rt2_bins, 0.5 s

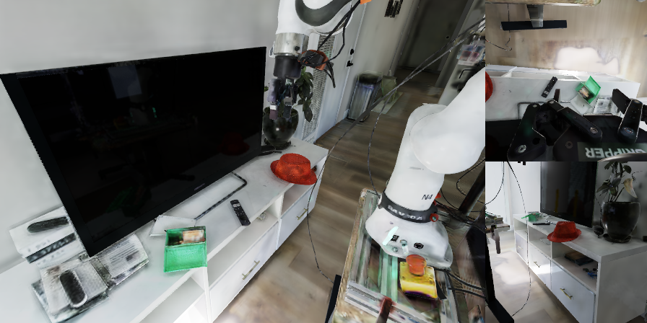R 374 68 486, -7 28 -96, 6 96 27, 87. Camera 148 678 744, 42 -73 -54, -86 -51 3

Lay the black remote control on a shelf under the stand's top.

0 137 131 82 105 108 86 0
